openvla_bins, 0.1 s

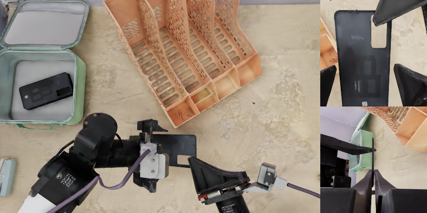R 82 123 498, -33 -88 33, 52 12 85, 3. L 12 109 531, 91 7 41, -1 99 -14, 88. Camera 713, -2 -13 -99

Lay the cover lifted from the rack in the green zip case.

128 128 128 128 128 128 0 128 128 128 128 128 128 255
